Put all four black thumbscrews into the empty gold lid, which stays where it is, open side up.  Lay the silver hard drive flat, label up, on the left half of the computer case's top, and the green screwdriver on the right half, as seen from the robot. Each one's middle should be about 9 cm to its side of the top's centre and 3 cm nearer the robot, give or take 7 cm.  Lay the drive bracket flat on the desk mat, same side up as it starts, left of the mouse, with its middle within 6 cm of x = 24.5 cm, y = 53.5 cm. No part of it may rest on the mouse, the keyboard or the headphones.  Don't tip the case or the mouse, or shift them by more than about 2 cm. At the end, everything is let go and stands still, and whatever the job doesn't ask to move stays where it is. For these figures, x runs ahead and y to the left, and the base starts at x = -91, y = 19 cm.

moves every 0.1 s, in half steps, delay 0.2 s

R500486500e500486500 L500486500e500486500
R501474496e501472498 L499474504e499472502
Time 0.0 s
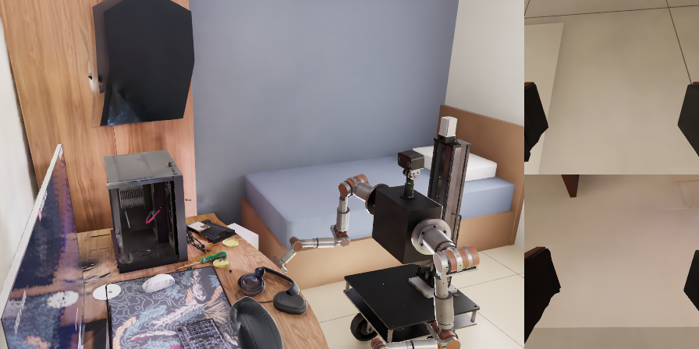C520 R498879824430567475468501595072e623834870 L571882604431568474469505595072e696833642 E500506

R501466496e501464498 L498468506e499464502
R503466499e500464500 L499466504e499464502
R503466499e502464501 L499466502e499466502
R501466498e501466498 L501466503e499466502
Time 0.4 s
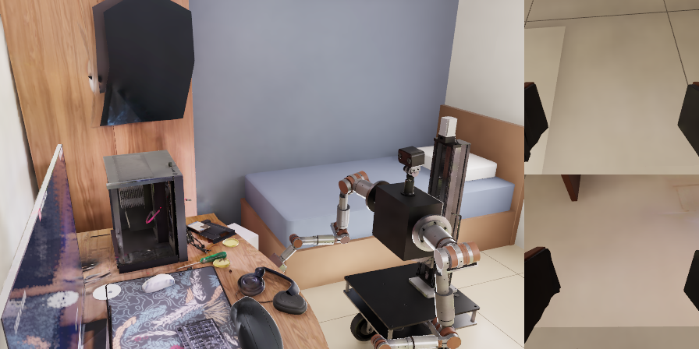C520 R498873824430567476468501595072e623829870 L571876604431568474468505595072e696829642 E500506

R501466498e501464498 L499466504e500464500
R501466498e500464500 L499466504e500464500
R501466498e500464500 L499466504e499464502
R500466500e501466498 L499468504e499466502
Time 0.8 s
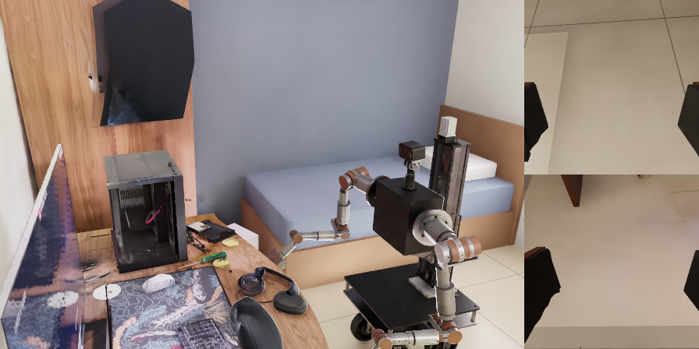C520 R498866824430567476468501595072e623822870 L571869604431568474468505595072e696822642 E500506

R502466501e501466498 L499466502e499466502
R503466499e500464500 L499466502e499464502
R501466498e500464500 L499466504e499464502
R501466498e501464498 L501466504e500464500
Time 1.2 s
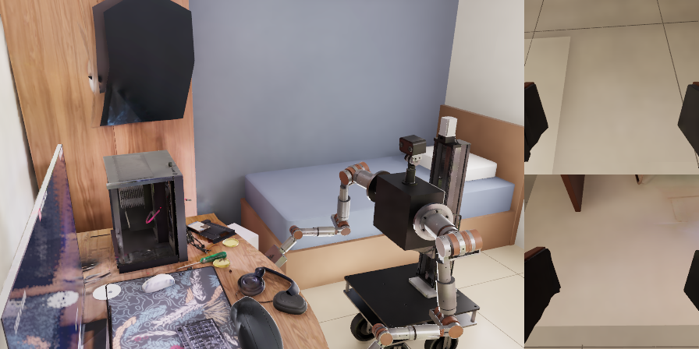C520 R498859824430567476468501595072e623815870 L571862604431568474468505595072e696815642 E500506

R501466498e501464498 L499466504e500464500
R501466498e501464498 L499468502e499464502
R503466499e500466500 L499466502e499466502
R503466499e500466500 L499466504e499466502
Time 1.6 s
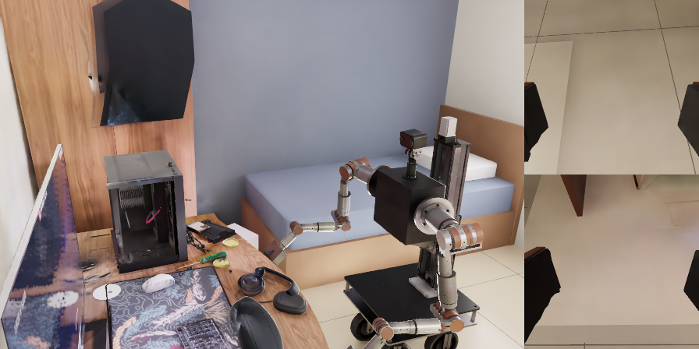C520 R498852824429567476468501595072e623808870 L571855604431568474468505595072e696808642 E500506

R501466498e501464498 L499468504e499464502
R501466498e501464498 L501466504e500464500
R501466498e500464500 L501466504e500464500
R501466498e500464500 L499468502e499466502
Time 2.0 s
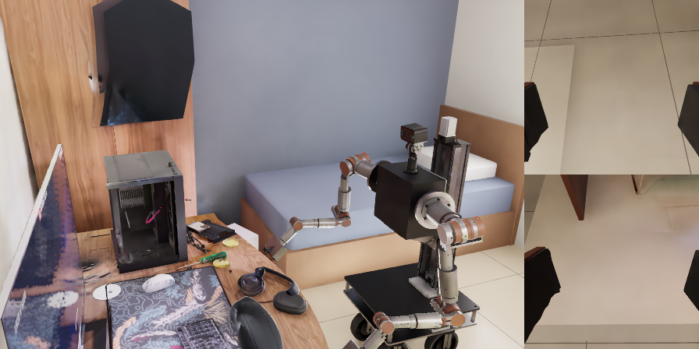C520 R498845824429567476468501595072e623801870 L571848604432568474468505595072e696801642 E500506

R503466499e501464498 L499466502e499466502
R503466499e501466498 L499466504e499466502
R501466498e501464498 L499466504e499464502
R501466498e500464500 L499468504e500464500
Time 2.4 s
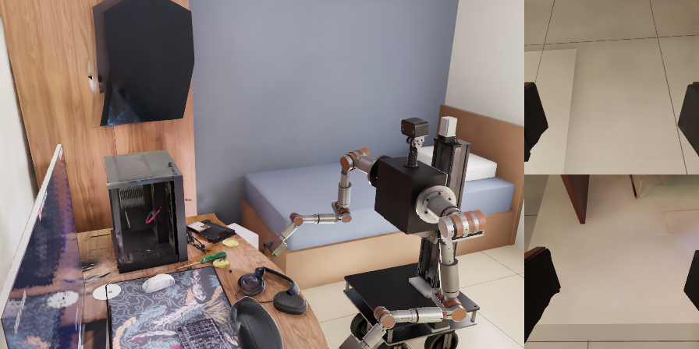C520 R498838824429567476468501595072e623794870 L571841604431568474468505595072e696794642 E500506

R501466498e500464500 L501468503e500464500
R501466498e501466498 L499466502e499466502
R503466499e501464498 L499466504e499466502
R501466498e500464500 L499466504e499464502
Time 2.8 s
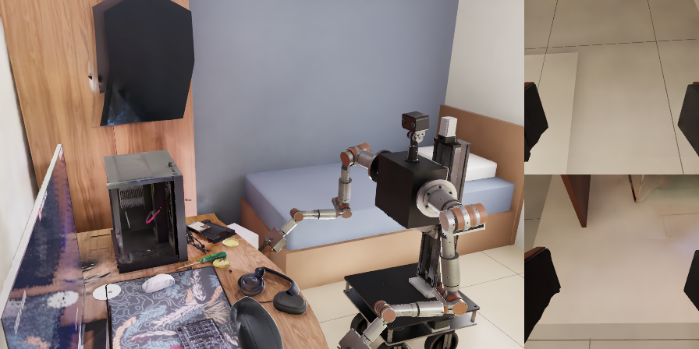C520 R498831824429567476468501595072e623787870 L571834604431568474468505595072e696787642 E500506

R501466498e500464500 L499466504e499464502
R501466498e501464498 L499466502e499464502
R501466498e501466498 L499466502e500464500
R503464499e500466500 L499466504e500466500
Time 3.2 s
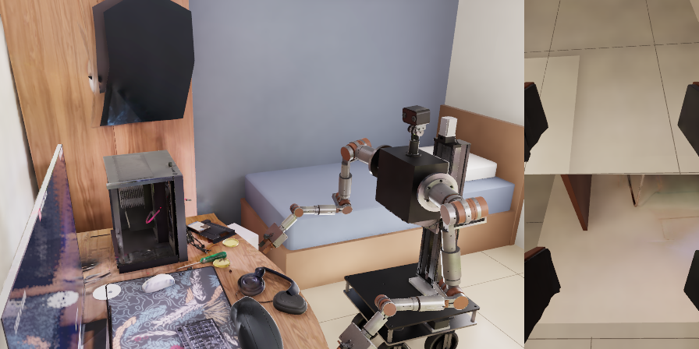C520 R498824824429567476468501595072e623780870 L571827604431568474468505595072e696780642 E500506

R502466501e500466500 L499466504e499466502
R500466500e501464498 L501466503e501464503
R501466498e501464498 L501468503e501464503
R501466496e500464500 L499466504e499464502
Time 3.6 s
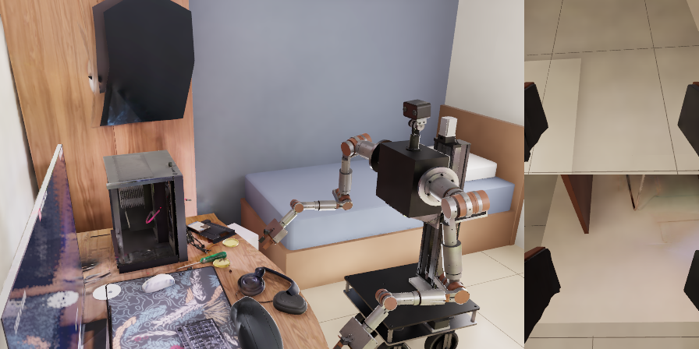C520 R498817824429567475468501595072e623773870 L571820604432568474468505595072e696773642 E500506

R501466498e500464500 L499466504e500464500
R502466501e501464498 L499466504e500464500
R503466499e501466498 L499468504e499466502
R501466498e500466500 L499468504e499466502
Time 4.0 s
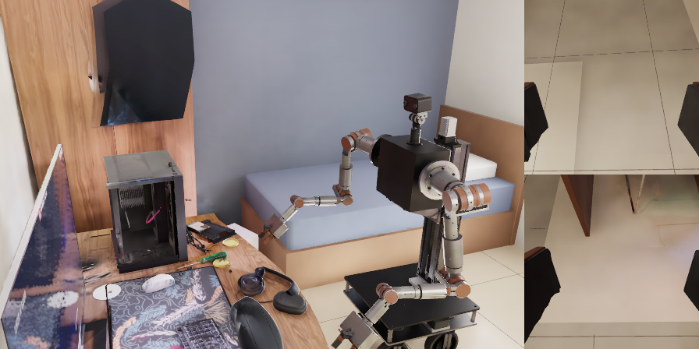C520 R498810824429567476468501595072e623766870 L571813604432568474468505595072e696766642 E500506

R501466498e500464500 L499466502e499464502
R501466498e501464498 L499466502e499464502
R501466498e501464498 L499466504e499464502
R503466499e501464498 L499466504e500464500
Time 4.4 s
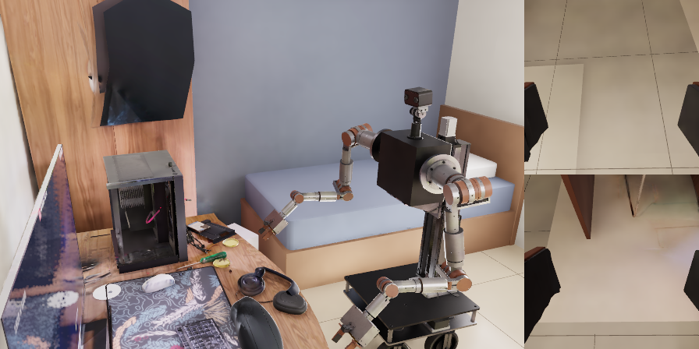C520 R498803824429566476468501595072e623759870 L571806604431568474468505595072e696759642 E500506

R503466499e500464500 L499466504e500466500
R501466498e500466500 L501466503e499466502
R501466498e501466498 L501466503e499466502
R501466498e501464498 L499468504e499464502
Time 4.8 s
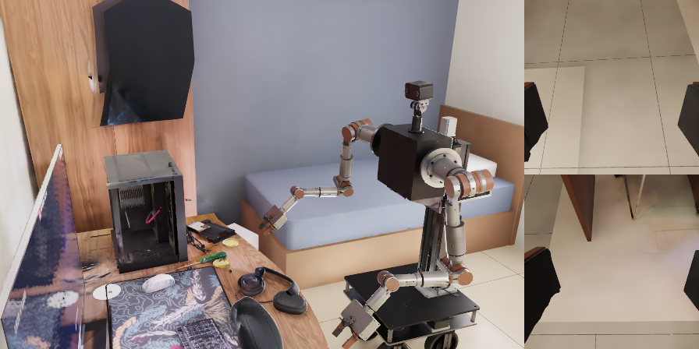C520 R498796824429567476468501595072e623752870 L571799604431568474468505595072e696752642 E500506

R501466498e500464500 L499468504e499464502
R501466498e500464500 L499466504e499464502
R500466500e501464498 L499466504e500464500
R503466499e501464498 L499466502e500464500
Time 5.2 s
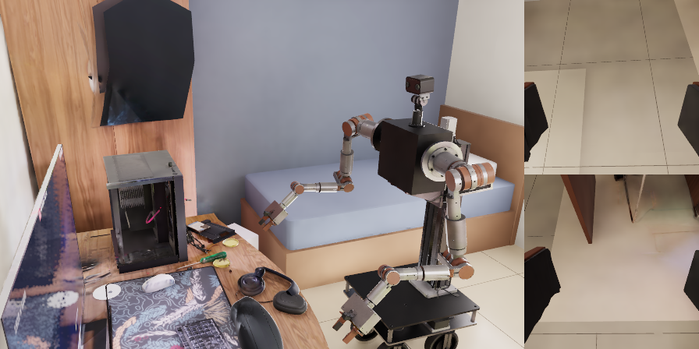C520 R498789824429567476468501595072e623745870 L571792604431568474468505595072e696745642 E500506

R503466499e500466500 L499466502e499466502
R501466498e500466500 L499466504e499466502
R501466498e501464498 L499466504e499464502
R501478498e501476498 L499478502e499476502
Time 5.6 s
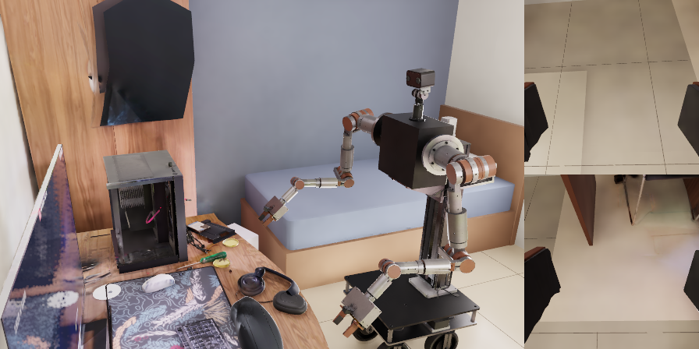C520 R498782824429567476468501595072e623739870 L571785604431568474468505595072e696738642 E500506

R501492498e501490498 L501494504e500490500
Re500498500 L499502504e500498500
Re500498500 Le499498502
Re501498498 Le499498502
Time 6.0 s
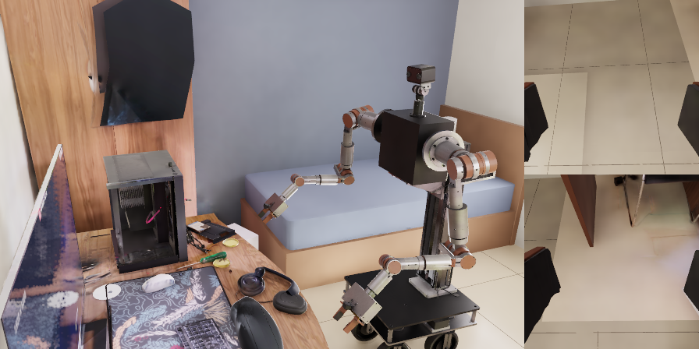C520 R498778824429567476468501595072e623734870 L571782604431568474468505595072e696733642 E500506

Re501498498 Le499498502
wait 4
R500484500e500486500 L500484500e500486500
R500470500e500472500 L500470500e500472500
R500464500e500464500 L500464500e500464500
R500466500e500464500 L500466500e500464500
R500466500e500464500 L500464500e500464500
R500464500e500464500 L500464500e500464500
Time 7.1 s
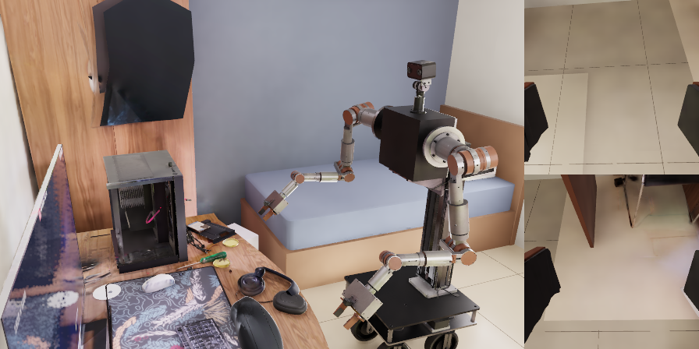C520 R498773824430567476468501595072e623729870 L571777604432568474468505595072e696729642 E500506

R500464500e500464500 L500464500e500464500
R500468500e500470500 L500468500e500470500
R502484501e500484500 L500484500e500484500
R500496500e500494500 L500496500e500494500
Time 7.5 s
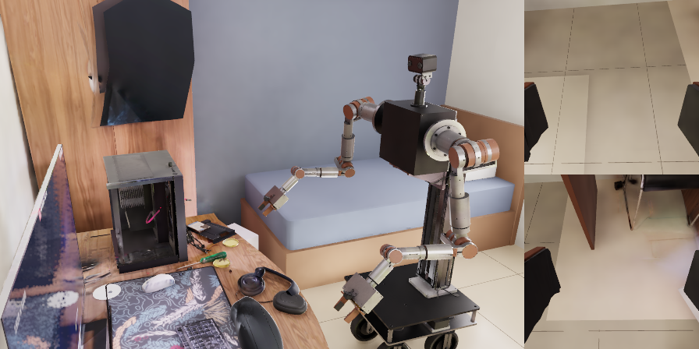C520 R498766824430567476468501595072e623723870 L571770604432568474468505595072e696722642 E500506

Re500498500 Le500498500
Re500498500 Le500498500
Re500498500 Le500498500
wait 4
L501488511501496498500
L502476521503494497500
L499458542508490494500
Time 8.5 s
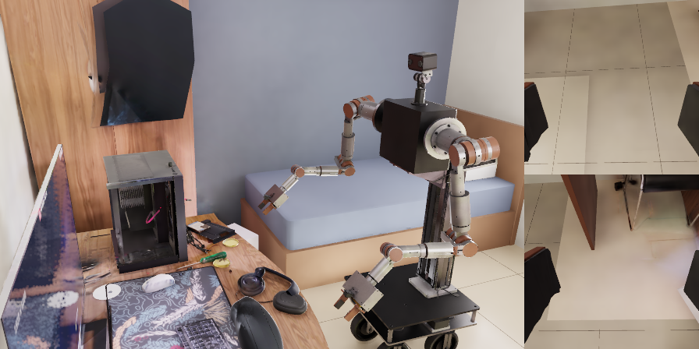C520 R498765824430567476468501595072e623721870 L572768604432568473468505595072e695721643 E500506

L502446553509484490500
L499428569509480490500
L500420578510478488500
L499416584512478489500e432492543
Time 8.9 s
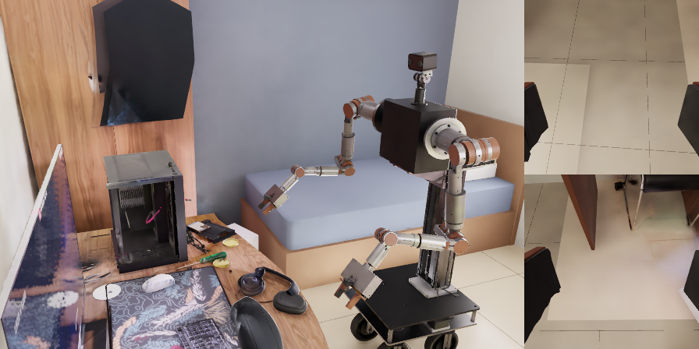C520 R498765824430567475468501595072e623721870 L573759613440574470459503591072e689721652 E500506

L498412585514478490500e424488526
L499412582510478488500
L498412585512478489500
L497418581512480489500e410468532
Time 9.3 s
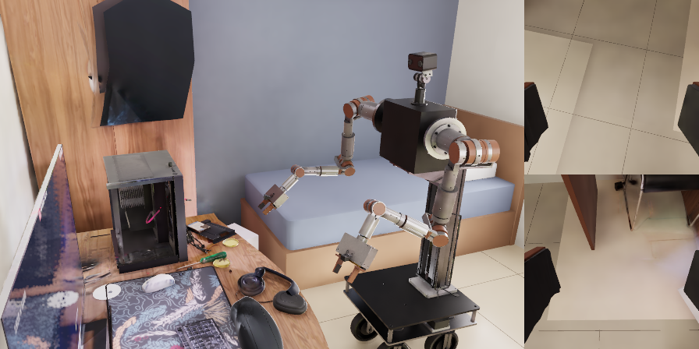C520 R498765824430567475468501595072e623721870 L575742630454582467443501582072e674720663 E500506

L495424574511480491500e415468511
L496438553506486494500
L497452543506490495500
L498470527504492495500e464486487
